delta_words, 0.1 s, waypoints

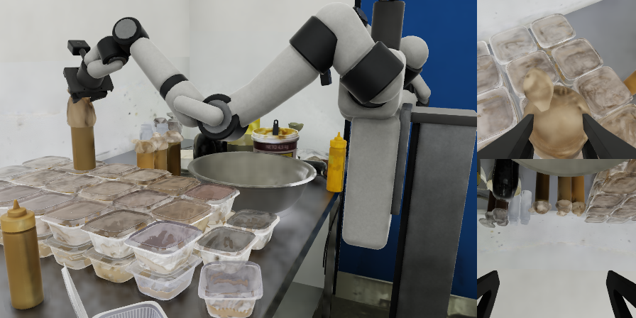R 130 68 1265, -71 62 33, -40 2 -92, 89. L -389 136 1075, -48 62 62, 78 -1 62, 34. Camera 486, 0 25 97, 100 -2 0

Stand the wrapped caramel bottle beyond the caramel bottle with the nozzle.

L left 30 up 10 near 50 tipleft 1 close 34
